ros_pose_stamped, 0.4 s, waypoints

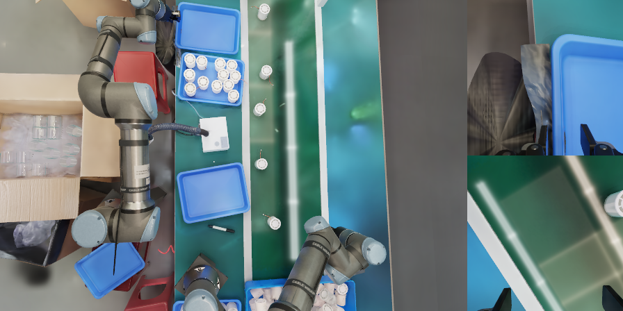R 507 -529 216, 0 0 -100, -17 99 0, 87. L 878 653 68, 45 -5 -89, 54 -78 32, 35. Camera 377 51 1242, 12 -5 -99, 62 -78 12
right_pose: {position: {x: 0.5065, y: -0.5287, z: 0.2160}, orientation: {x: 0.083, y: -0.997, z: -0.001, w: 0.000}}
right_gripper: {position: 0.0873}
left_pose: {position: {x: 0.8781, y: 0.6529, z: 0.0679}, orientation: {x: 0.918, y: 0.319, z: 0.211, w: 0.102}}
left_gripper: {position: 0.0347}

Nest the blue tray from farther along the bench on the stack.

right_pose: {position: {x: 0.5064, y: -0.5286, z: 0.2159}, orientation: {x: 0.083, y: -0.997, z: -0.001, w: 0.000}}
right_gripper: {position: 0.0872}
left_pose: {position: {x: 0.8873, y: 0.6480, z: 0.0299}, orientation: {x: 0.928, y: 0.314, z: 0.182, w: 0.082}}
left_gripper: {position: 0.0348}
